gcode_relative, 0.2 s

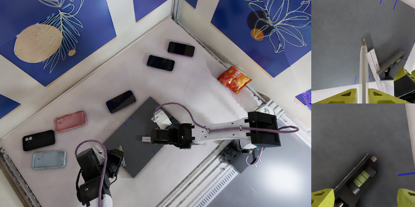R 305 -88 75, 52 -9 -85, -2 -99 10, 50. L 323 137 156, 20 -53 -83, 37 -74 56, 7. Camera 195 58 999, 22 -20 -96, -66 -75 0

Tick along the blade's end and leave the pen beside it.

T1 G91 G1 X-0.1 Y0.8 Z-0.1 A0.9 B-0.6 C-8.0 S50.3
T2 G91 G1 X0.0 Y0.0 Z0.0 A0.0 B0.0 C0.0 S0.0
